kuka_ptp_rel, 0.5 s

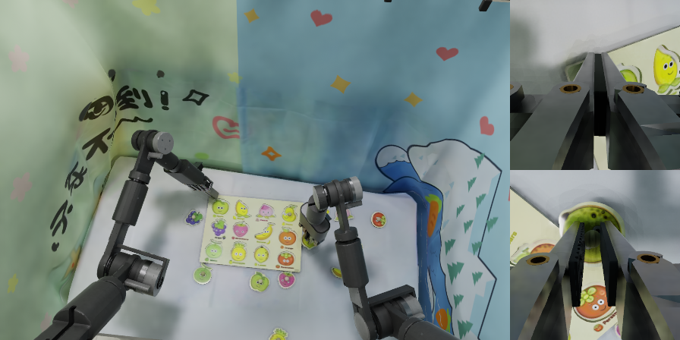R joints -59 107 74 -90 -12 120 68, 479 -110 53, 9 -5 -99, -77 -63 -4, 11. L joints -131 -98 101 -64 -31 97 -4, 615 189 24, 0 -50 -87, -26 -84 48, 0. Camera -11 32 1316, 49 2 -87, 7 -100 1

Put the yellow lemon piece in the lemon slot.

R: PTP_REL {A1 14.35, A2 0.99, A3 -21.99, A4 18.73, A5 23.99, A6 -7.04, A7 26.64}
R: GRIP(5.7)
